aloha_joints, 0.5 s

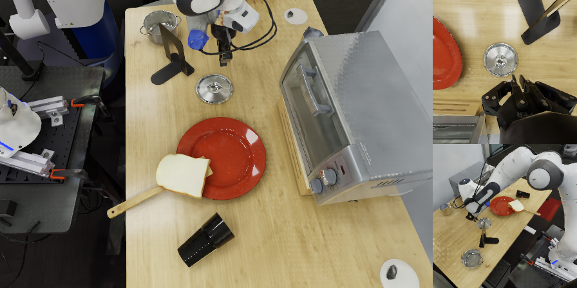R joints 4 32 15 -105 -11 137 16, 616 202 78, 0 1 -100, -14 99 1, 17. Camera 580 -418 747, 1 44 -90, 100 -2 0
[0.067, 0.562, 0.267, -1.830, -0.188, 2.389, 0.275, 0.20]

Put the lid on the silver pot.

[-0.077, 0.541, 0.295, -1.958, -0.032, 2.452, 0.245, 0.20]
